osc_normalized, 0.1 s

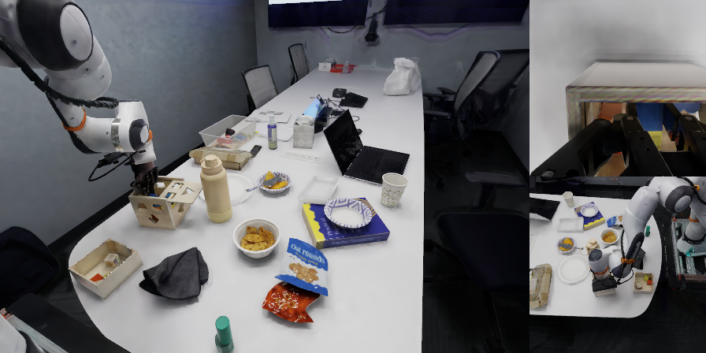R 543 310 106, -5 8 -100, 97 23 -3, 28. Camera 27 -412 649, 76 37 -53, 41 -91 -4

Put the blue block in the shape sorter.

[-0.003, 0.001, -0.008, -0.001, 0.001, 0.004, 1.00]
